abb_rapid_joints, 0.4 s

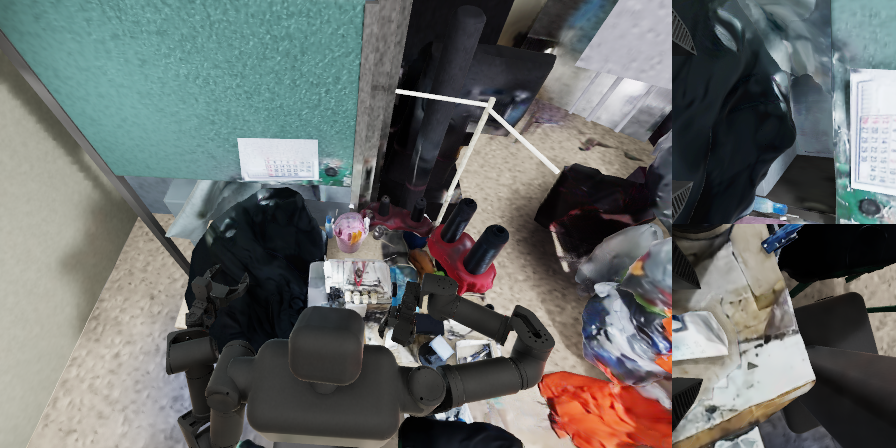R joints 90 -103 -73 -133 1 -19 81, 204 -218 37, -32 9 -94, 29 96 -1, 71. L joints 23 10 49 -159 28 61 -35, 373 343 188, 94 -24 -26, -25 -97 0, 94. Camera -129 -23 1232, 56 2 -83, 6 -100 1
T_ROB_R: MoveAbsJ [90.0,-102.9,-72.9,-132.8,0.9,-19.5,80.8], vmax, fine, tool0;
T_ROB_R: g_MoveTo 70.5;
T_ROB_L: MoveAbsJ [23.3,9.5,49.0,-159.3,28.3,61.1,-35.1], vmax, fine, tool0;
T_ROB_L: g_MoveTo 94.4;

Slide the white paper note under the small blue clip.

T_ROB_R: MoveAbsJ [90.7,-104.2,-72.3,-132.0,2.1,-20.8,80.3], vmax, fine, tool0;
T_ROB_R: g_MoveTo 70.3;
